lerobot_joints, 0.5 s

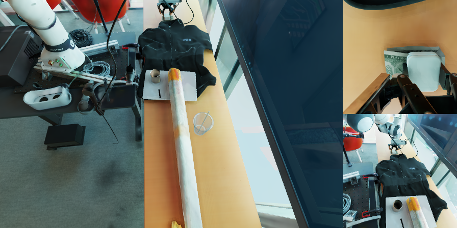R joints 28 70 23 -63 -28 128 -37, 548 509 19, -2 -1 -100, -100 -2 2, 44. Camera 511 -707 763, 3 45 -89, 100 -6 0
{"j1.pos": 27.9, "j2.pos": 69.5, "j3.pos": 23.1, "j4.pos": -63.4, "j5.pos": -27.7, "j6.pos": 128.2, "j7.pos": -37.3, "grip.pos": 50}

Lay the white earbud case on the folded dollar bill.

{"j1.pos": 27.8, "j2.pos": 70.2, "j3.pos": 23.2, "j4.pos": -62.0, "j5.pos": -27.8, "j6.pos": 128.5, "j7.pos": -37.6, "grip.pos": 4}
